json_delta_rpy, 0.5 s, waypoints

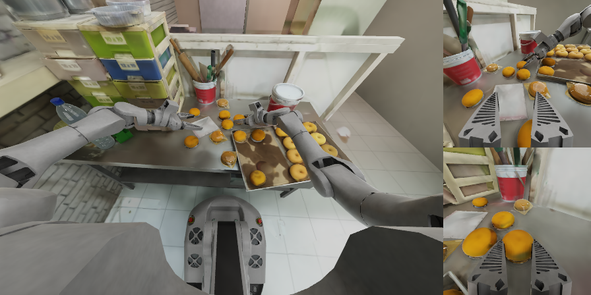R 732 -96 23, 64 50 -59, 61 -79 0, 73. L 595 179 114, 50 -67 -56, -83 -54 -10, 99. Base. Head 0 54. Camera 48 25 613, 59 1 -81, 1 -100 0

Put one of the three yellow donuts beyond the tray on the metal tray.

{"right": {"position": {"x": -27.6, "y": -32.8, "z": 38.7}, "rotation": {"roll": 1.5, "pitch": -1.0, "yaw": 1.9}, "grip": 0.60}, "left": {"position": {"x": -0.2, "y": -0.2, "z": -0.1}, "grip": 0.83}, "head": {"pan": 0.0, "tilt": -0.2}}
